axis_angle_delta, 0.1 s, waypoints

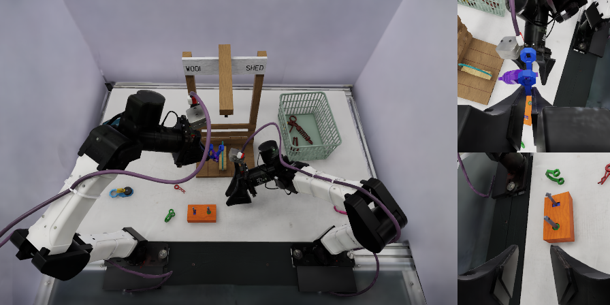R 157 5 139, -25 92 -31, 87 7 -49, 38. L 181 66 363, 20 -85 -48, -94 -31 15, 6. Camera -165 14 956, 51 -1 -86, 0 -100 1

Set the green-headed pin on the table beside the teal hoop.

right position: 0.2 2.2 -3.4; rotation: 0.60 -0.79 0.11 20.5; gripper: 3.8
left position: 1.7 1.7 7.0; rotation: -0.86 -0.44 -0.26 21.8; gripper: 0.0
